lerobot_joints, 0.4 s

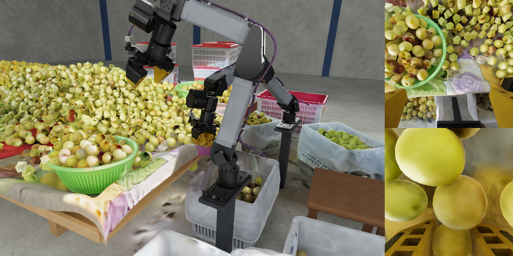R joints 65 142 122 -56 1 92, 224 137 386, 11 22 -97, -44 -87 -24, 30. L joints 14 77 98 -84 6 12, 271 396 670, 47 0 -88, 0 -100 0, 93. Camera -302 1019 823, 51 -79 -34, -84 -54 0
{"right_j1.pos": 65.3, "right_j2.pos": 141.5, "right_j3.pos": 121.7, "right_j4.pos": -56.0, "right_j5.pos": 0.5, "right_j6.pos": 91.9, "right_grip.pos": 32, "left_j1.pos": 13.6, "left_j2.pos": 76.7, "left_j3.pos": 97.5, "left_j4.pos": -83.7, "left_j5.pos": 6.4, "left_j6.pos": 11.8, "left_grip.pos": 100}

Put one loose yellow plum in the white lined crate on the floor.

{"right_j1.pos": 65.5, "right_j2.pos": 130.9, "right_j3.pos": 118.9, "right_j4.pos": -57.1, "right_j5.pos": 0.0, "right_j6.pos": 91.6, "right_grip.pos": 28, "left_j1.pos": 13.6, "left_j2.pos": 76.7, "left_j3.pos": 97.5, "left_j4.pos": -83.7, "left_j5.pos": 6.4, "left_j6.pos": 11.8, "left_grip.pos": 100}
